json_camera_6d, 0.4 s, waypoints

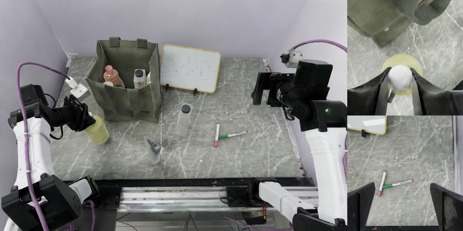R 310 -73 678, -5 -41 91, 100 -1 5, 88. L -306 8 750, 52 -19 84, 75 56 -34, 30. Camera 852, 4 -51 -86
{"right": {"position": [0.310, -0.073, 0.678], "rotation": [0.014, -0.912, -0.411, 0.999, -0.006, 0.049], "gripper": 0.088}, "left": {"position": [-0.306, 0.008, 0.750], "rotation": [0.406, -0.805, -0.433, 0.755, 0.562, -0.338], "gripper": 0.030}}

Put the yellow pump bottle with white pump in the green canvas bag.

{"right": {"position": [0.310, -0.073, 0.678], "rotation": [0.015, -0.911, -0.411, 0.999, -0.007, 0.050], "gripper": 0.088}, "left": {"position": [-0.303, -0.005, 0.739], "rotation": [0.412, -0.776, -0.478, 0.744, 0.589, -0.316], "gripper": 0.000}}
